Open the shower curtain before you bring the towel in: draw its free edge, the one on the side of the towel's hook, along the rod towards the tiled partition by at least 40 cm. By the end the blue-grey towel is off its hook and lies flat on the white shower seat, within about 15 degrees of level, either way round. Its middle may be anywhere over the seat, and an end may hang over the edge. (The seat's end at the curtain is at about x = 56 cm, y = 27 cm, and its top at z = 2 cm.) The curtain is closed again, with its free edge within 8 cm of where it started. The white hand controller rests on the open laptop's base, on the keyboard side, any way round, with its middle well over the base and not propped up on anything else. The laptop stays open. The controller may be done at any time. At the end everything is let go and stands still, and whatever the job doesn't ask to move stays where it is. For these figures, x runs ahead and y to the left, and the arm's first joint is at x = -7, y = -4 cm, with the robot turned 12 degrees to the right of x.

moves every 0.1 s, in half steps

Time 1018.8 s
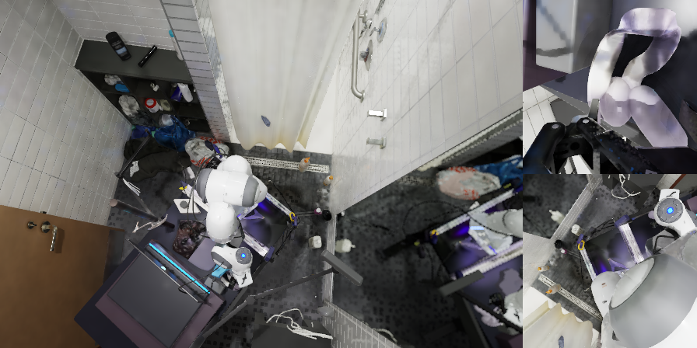C574 R470893227483594470538534586068e475746311

R481446456513520477461e551488538
R472454442514522476460e528494516
R466466433516526476463e503502490
R465482425518528476460
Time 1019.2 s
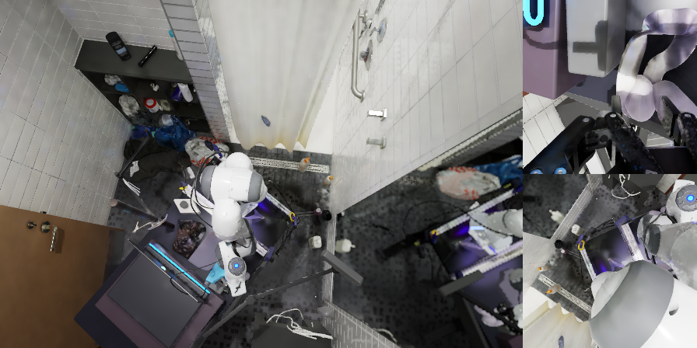C574 R466888221486596475549528582032e478745313

R470496415518526476466e450520447
R482522427512518479473
R494552448509510482482
R503572470507506486491
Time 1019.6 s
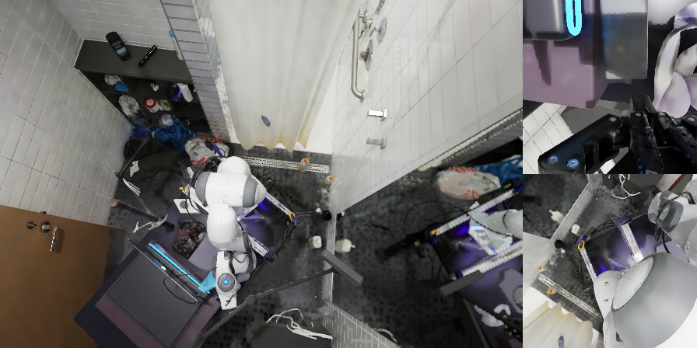C574 R461888212491598481558521579000e473747308

R509578482507504490500
R513566491503502495500
R518554500e455526460
R523536511e469514481
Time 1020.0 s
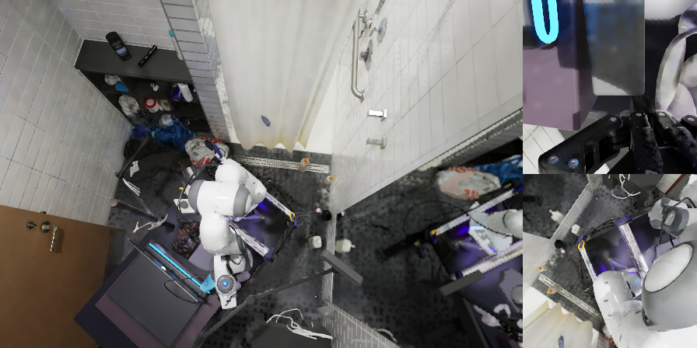C574 R462896213493598483558518579000e467750302

R524520520
R526512533498504495500
R528506542
R529504551
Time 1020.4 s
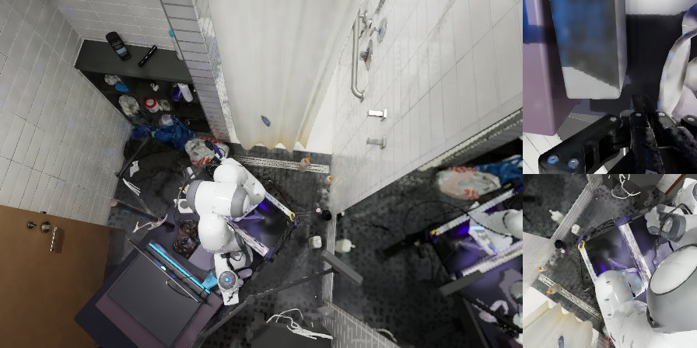C574 R465898217494598483559517579000e466750302

R528498558
R519496544
R518494542
R515494538
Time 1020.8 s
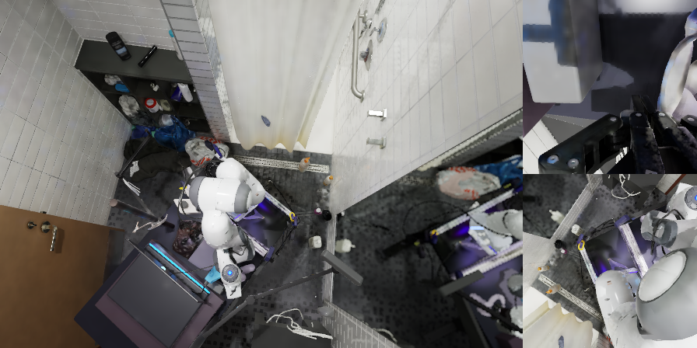C574 R468898223494598483558517579000e468748305

R516496536
R513496528
R512498526
R511498523
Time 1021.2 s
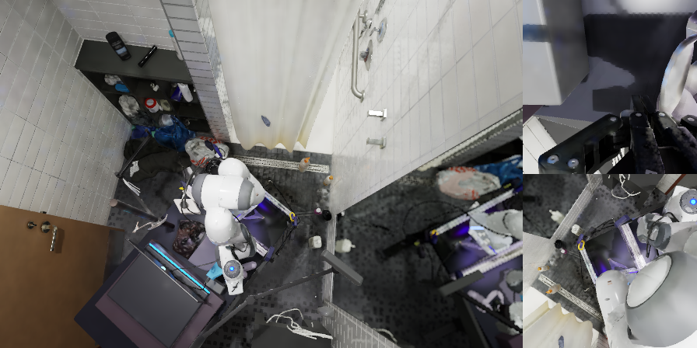C574 R469898227494598483559517579000e471747307

R511498523
R510498525
R510498525
R509500522
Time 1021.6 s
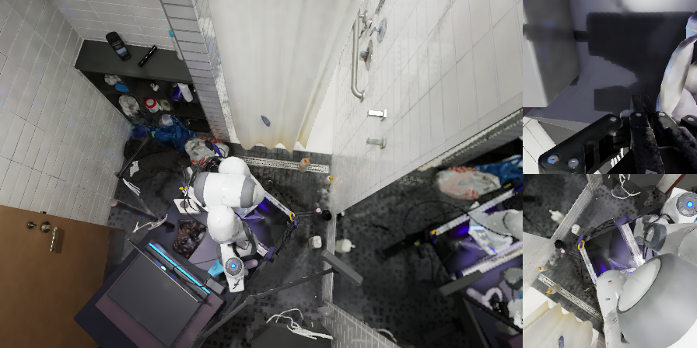C574 R471898230494598483560517578000e473747309

R506500516
R504500511
R504500506
R502500505
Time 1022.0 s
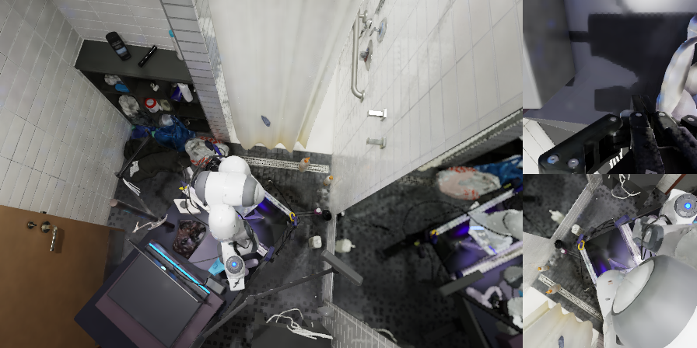C574 R471898231494598483560517578000e474746310

R503500504
R503500504
hold
hold
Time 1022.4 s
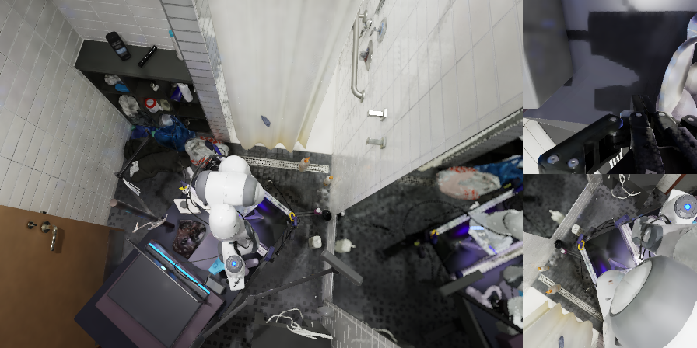C574 R471898231494598483560517578000e474746310

hold
hold
hold
R496480498505500498514
